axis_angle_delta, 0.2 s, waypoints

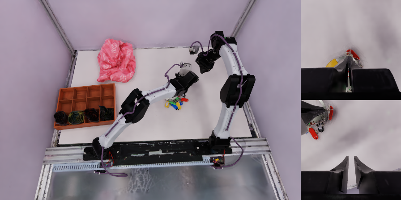R 428 -285 150, 20 37 -91, 88 -47 0, 16. L 405 -159 65, 81 -14 -57, -21 -97 -6, 2. Camera -177 47 947, 47 -2 -89, -5 -100 0

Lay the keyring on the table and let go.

right position: 0.0 0.0 -0.2; gripper: 1.7
left position: -0.8 0.7 -2.4; rotation: -0.12 0.88 0.46 7.6; gripper: 0.0
